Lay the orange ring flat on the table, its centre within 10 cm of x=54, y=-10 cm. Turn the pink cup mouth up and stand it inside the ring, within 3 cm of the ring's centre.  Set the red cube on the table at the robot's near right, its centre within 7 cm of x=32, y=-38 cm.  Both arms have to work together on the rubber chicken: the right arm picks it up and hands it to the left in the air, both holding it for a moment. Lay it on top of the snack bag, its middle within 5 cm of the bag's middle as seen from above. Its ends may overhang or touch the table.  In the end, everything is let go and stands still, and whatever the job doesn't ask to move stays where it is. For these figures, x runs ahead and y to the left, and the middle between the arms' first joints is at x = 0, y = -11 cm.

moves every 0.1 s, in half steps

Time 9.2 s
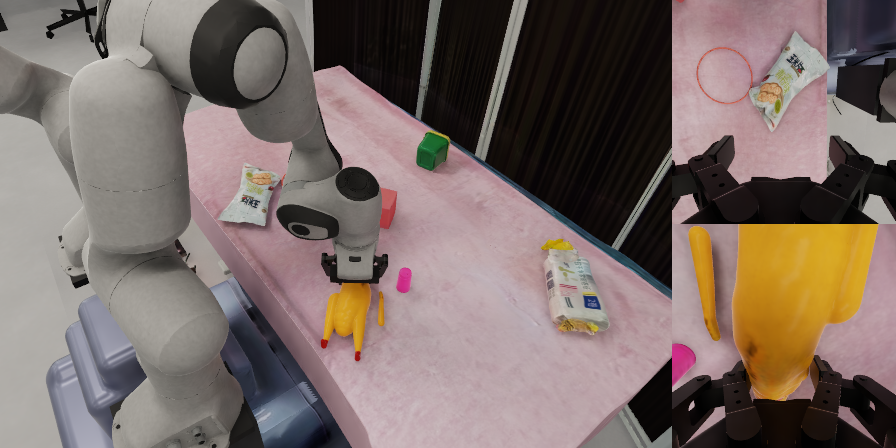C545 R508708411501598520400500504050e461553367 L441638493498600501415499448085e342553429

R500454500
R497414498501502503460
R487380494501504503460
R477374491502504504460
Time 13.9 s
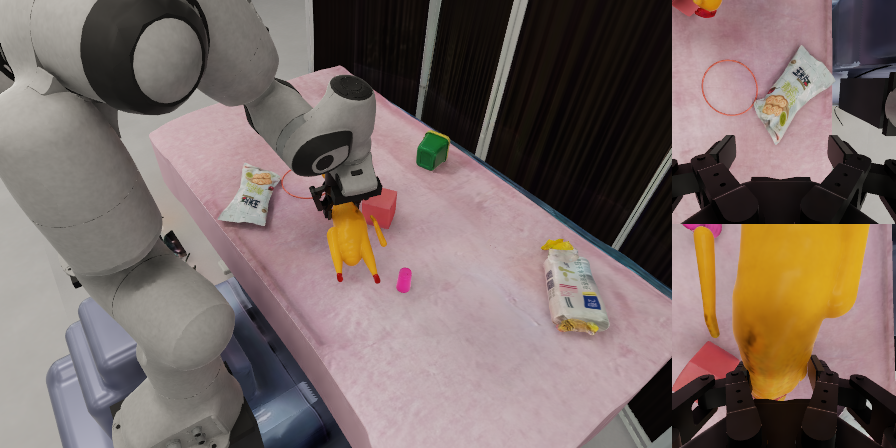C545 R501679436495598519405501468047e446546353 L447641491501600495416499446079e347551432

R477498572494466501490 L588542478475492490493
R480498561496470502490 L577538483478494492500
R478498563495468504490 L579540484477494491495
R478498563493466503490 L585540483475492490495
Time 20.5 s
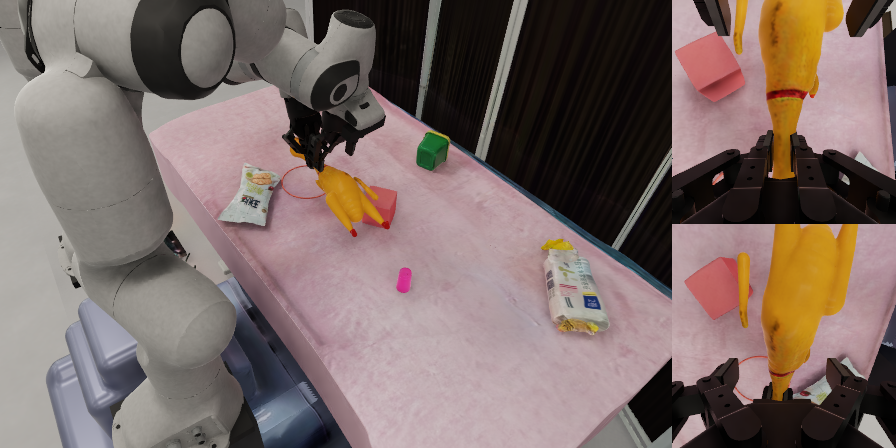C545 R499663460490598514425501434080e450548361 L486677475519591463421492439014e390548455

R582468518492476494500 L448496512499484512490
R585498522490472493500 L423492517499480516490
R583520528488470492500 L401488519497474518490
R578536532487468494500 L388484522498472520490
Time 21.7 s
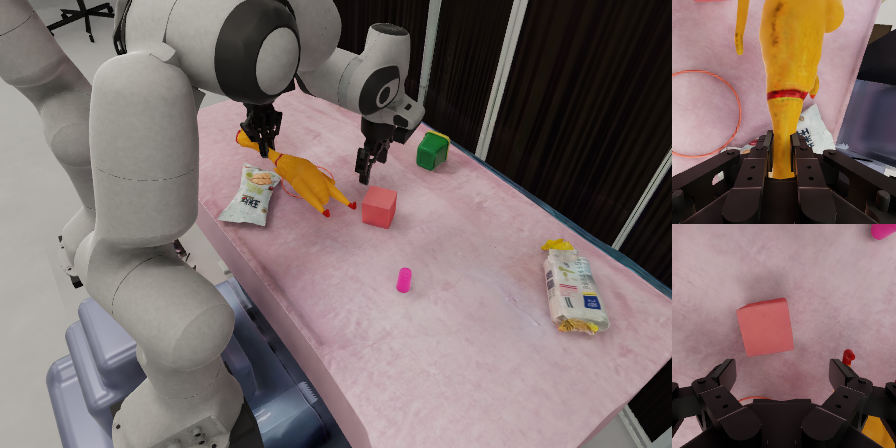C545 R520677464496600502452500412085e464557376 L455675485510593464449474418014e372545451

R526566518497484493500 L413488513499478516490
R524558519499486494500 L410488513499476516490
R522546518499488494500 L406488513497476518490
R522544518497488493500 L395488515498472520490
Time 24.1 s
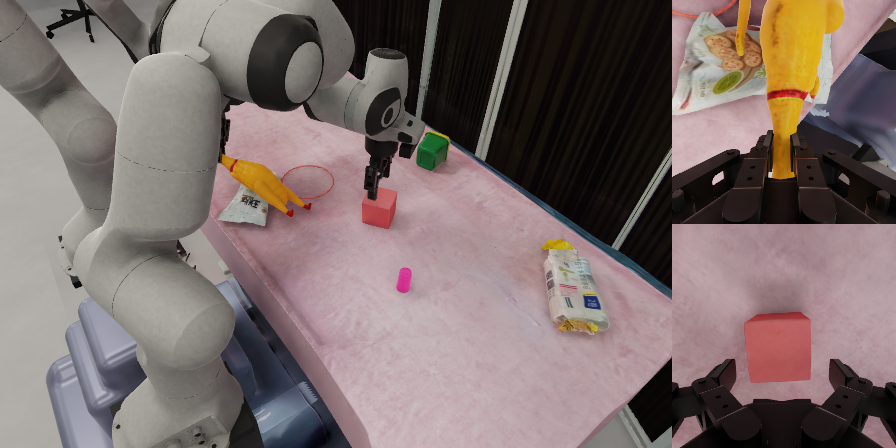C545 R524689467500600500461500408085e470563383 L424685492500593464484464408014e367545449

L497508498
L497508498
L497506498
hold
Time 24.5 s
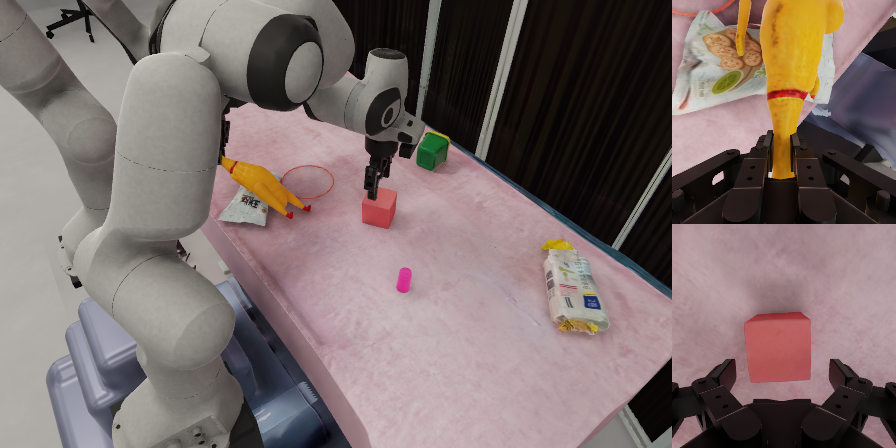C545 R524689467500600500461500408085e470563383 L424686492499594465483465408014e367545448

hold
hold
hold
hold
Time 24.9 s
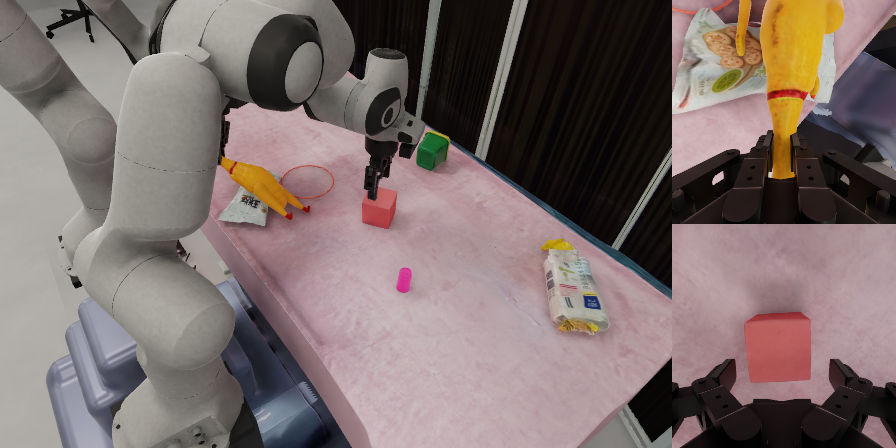C545 R524689467500600500461500408085e470563383 L424686492499594465484466408014e368545448

hold
R498500496
R498500496
R498500496
R498500496
R498500496
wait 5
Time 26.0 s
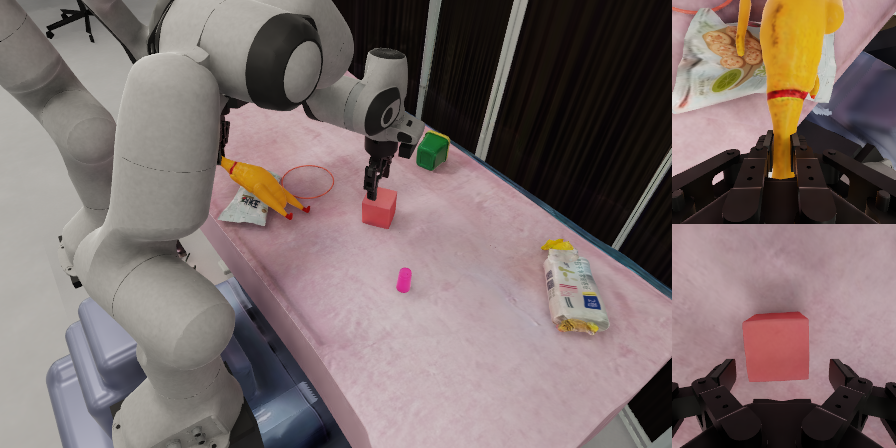C545 R524689467500600500461500408085e469563383 L424686492499594465484466408014e368545448

R508524503500492500500 L500498500500500500540
R514548507500486500500 L500498500500500500540
R516570509502488501500 L500476510500500500540
R518590513502490501500 L500452517500500500539
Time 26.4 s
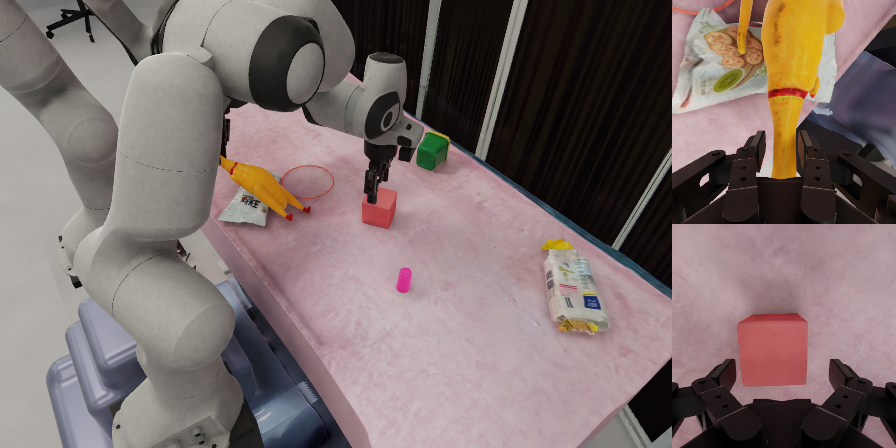C545 R524693466500600498464499407085e470564384 L424686492498594466484466407035e367546448

R519584515503492502500 L502426526500500500531
R519572515504494501500 L498406528497500501523
R521556519504494501500 L494400530496498499514
R519542515 L493404527496498499506
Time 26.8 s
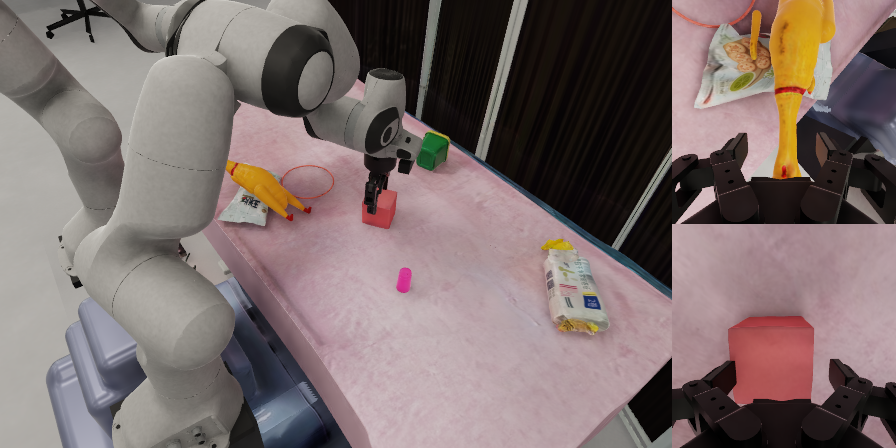C545 R524700466500600499465499407085e473568387 L425674497498594467483467407062e363546444

R518536513 L491412523
R516532511 L491440513
R516530511 L489466505
R516528511503496499460 L488486496
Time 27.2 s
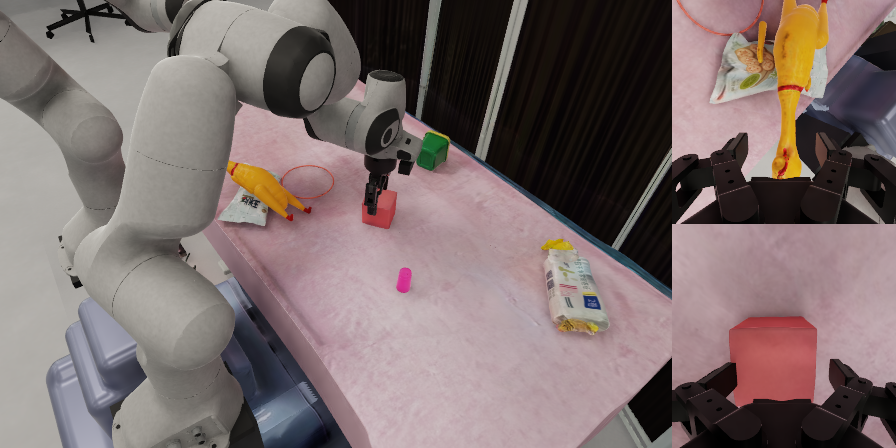C545 R524701466500600499465499406083e473568387 L426666501499595467484468407062e359547441

R516528511503496499460 L487494494
R513526509502498501460 L488496492
R511522502499498502460 L489496495
R509516501499498502460e510512507 L491496496
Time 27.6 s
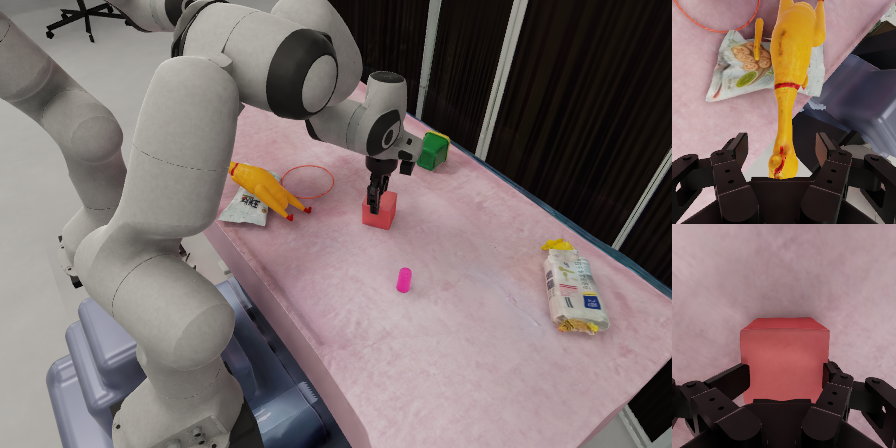C545 R525702467500600500466500406064e474569388 L425666500499594466484466407062e359547441

R507518500499498502460 L494496498
R507518500499500502460 L497496501
R507518500
R507518500
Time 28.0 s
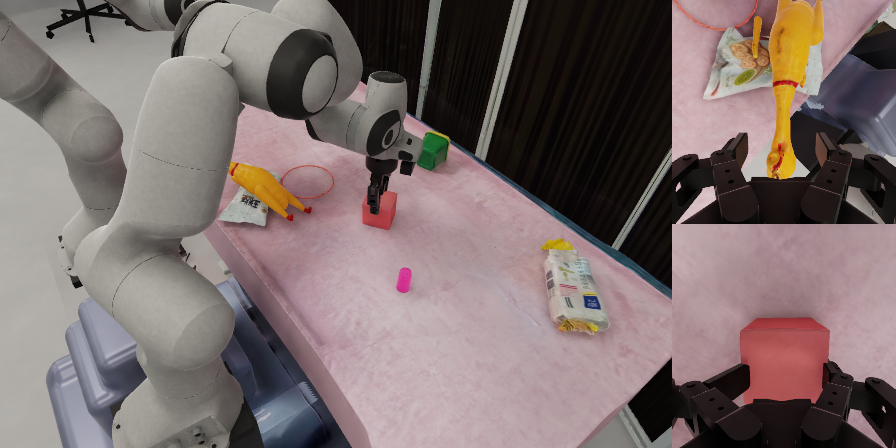C545 R525702467500600500466500406064e474569388 L424665500498594465485465408062e359547441

R507516500
R506516502
R506498502
R507484500
R507474500
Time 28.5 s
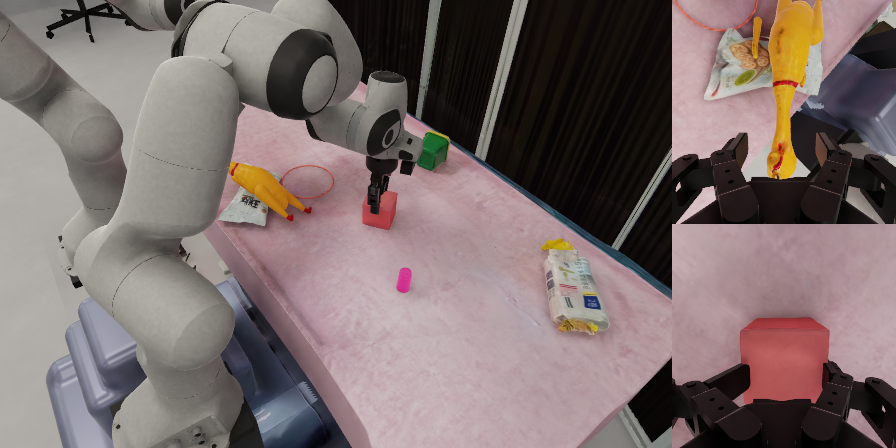C545 R525701468500600500466500406064e474569388 L424665500498594465484465408062e359547440

R507472500
R504464501
R500460500
R497458498
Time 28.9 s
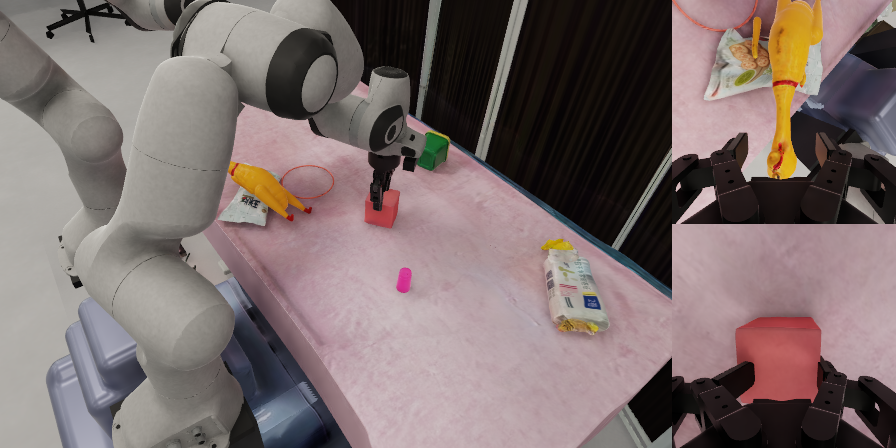C545 R526699468500600500466500406052e474569387 L424665500498594465484465408062e359547440

R497460498502500501460
R494462498502500501460
R491460499501500503462
R488460499501500503470
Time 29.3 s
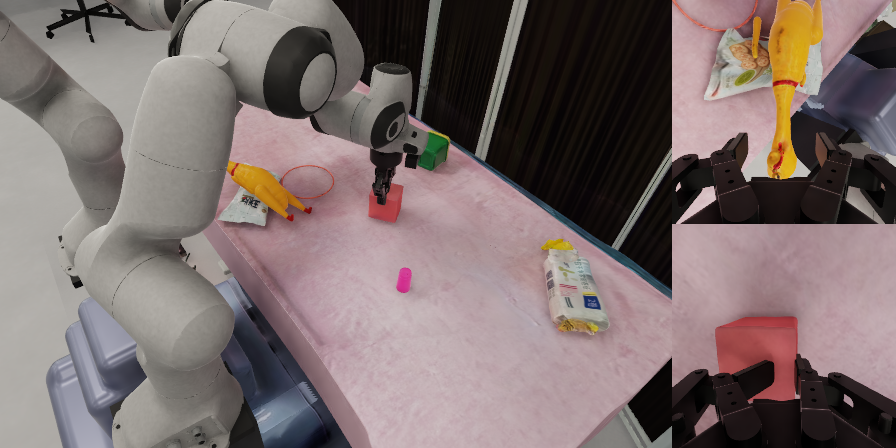C545 R527697468501600500466500406016e473568386 L424665500498594465484465408062e359547440

R488462499501500503480
R487464501501500503489
R487466501
R487468498
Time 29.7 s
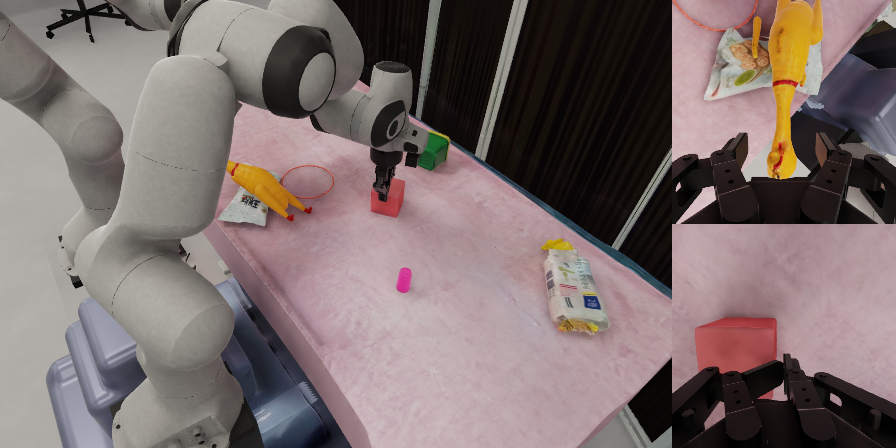C545 R528697468501600500466500406003e473567386 L424665500498594465484465408062e359547440

R487468498
R487468498
R487472501
R490480500
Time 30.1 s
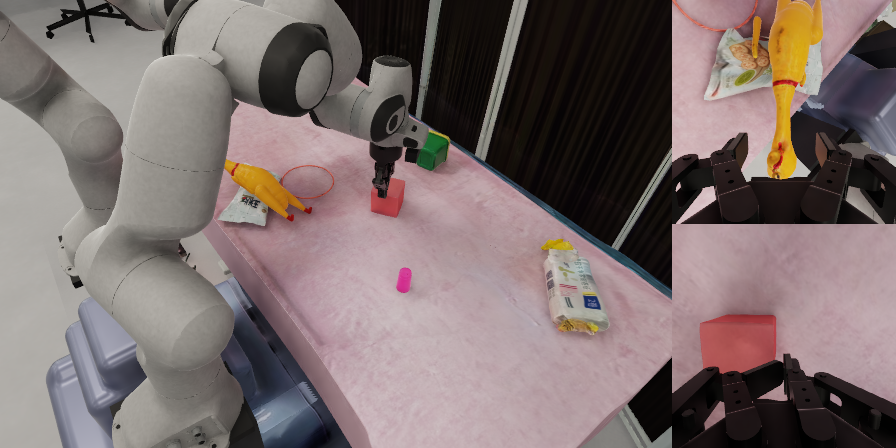C545 R527693468501600500467500406003e472566385 L424665500498594465484465408062e359547440

R491490499
R494500498
R496508495
R496508495
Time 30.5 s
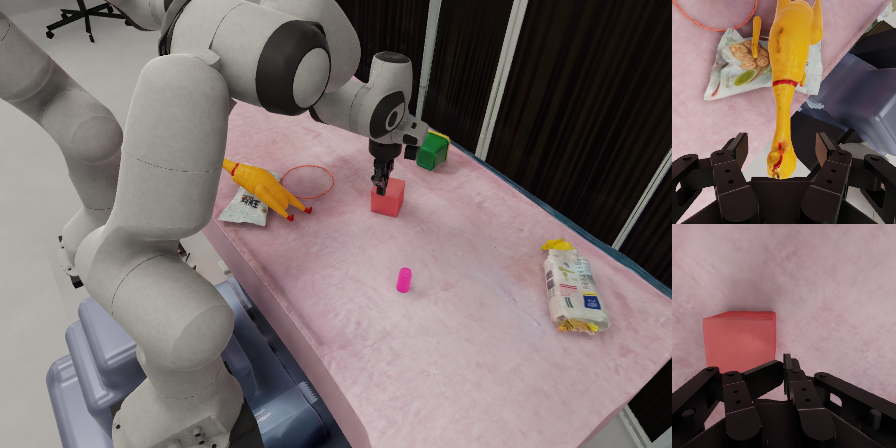C545 R526692468500600500466500406003e472565384 L424665500498594465484465408062e359547440

R498506496
R499504502
R501502503
R502500504
R502500504
R502500504
R502500504
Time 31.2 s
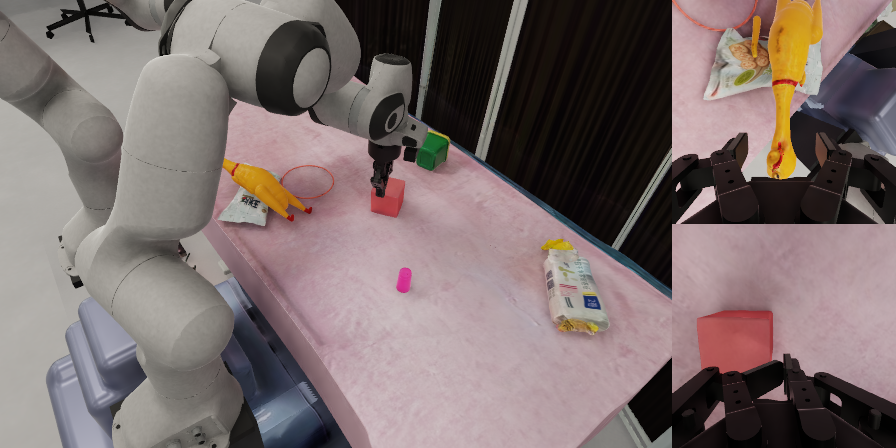C545 R526693467499600500466499406003e472565384 L424665500498594465484465408062e359547440

R502500504
hold
hold
hold
hold
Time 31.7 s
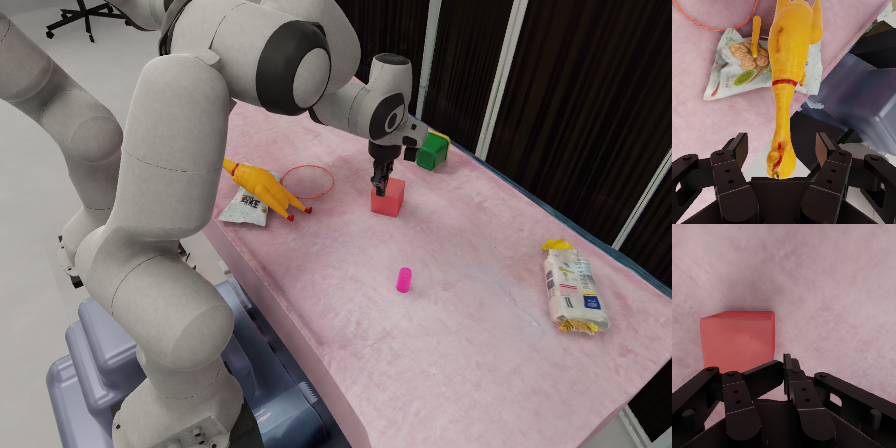C545 R526692468500600500466500406003e472565384 L424665500498594465484465408062e359547440

R506492512500500500540
R513484524500500500540
R521482534500500500540
R523484540498500499540
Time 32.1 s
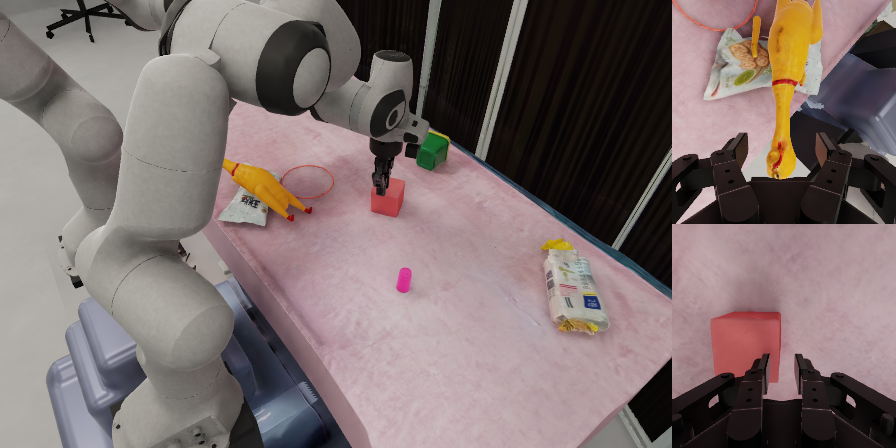C545 R527690470501600502466502406028e472565384 L424665500498594465484465408062e359547440

R522490539497500501540
R519500532496500502540
R516506530493500503540
R515510527493500503534
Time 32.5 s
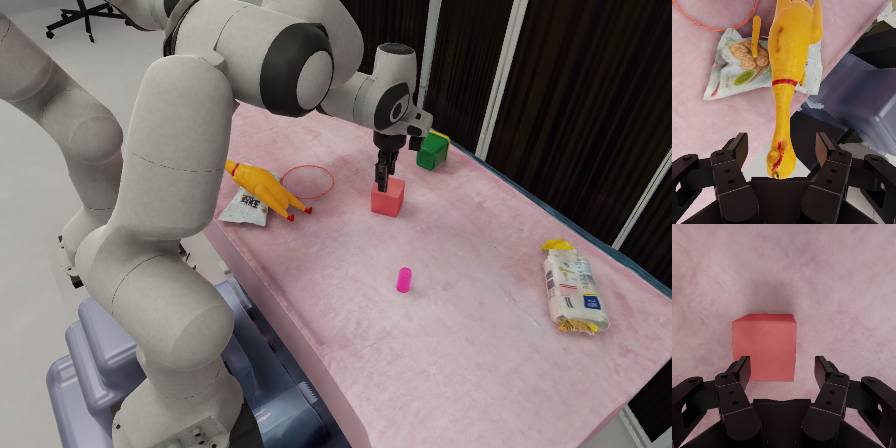C545 R529689473501600503466503406064e473567386 L424665500498594465484465408062e359547440

R515510527493500503525
R515510527493500503517
R515510527493500503508
R512508521
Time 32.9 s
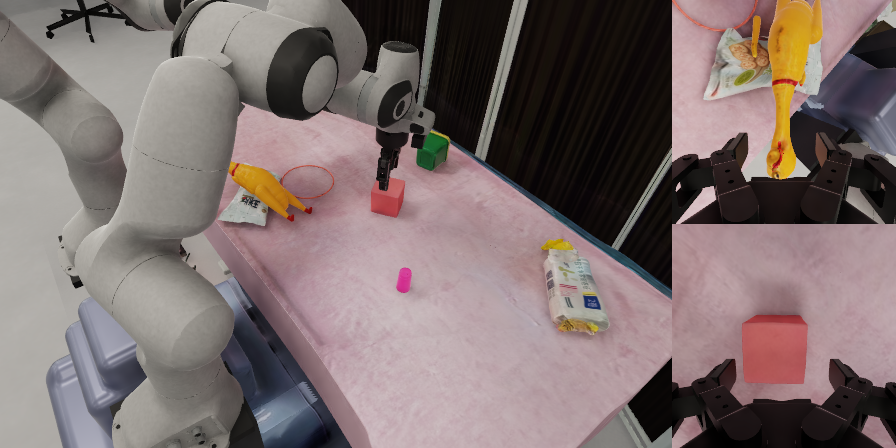C545 R531689476500600502466502406085e474569387 L424665500498594465484465408062e359547440

R509508516
R506508512
R504506508
R504504508
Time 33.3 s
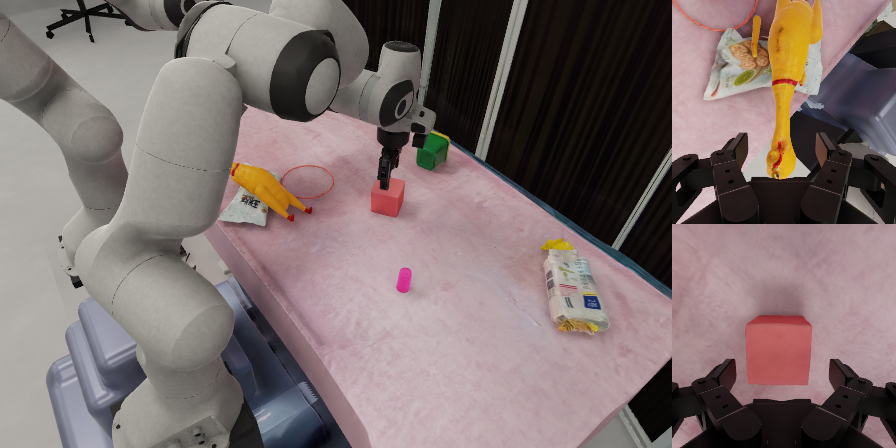C545 R531690477500600501466501406085e475570388 L424665500498594465484465408062e359547440

R504504508
R505504506
R506504502
R506502499
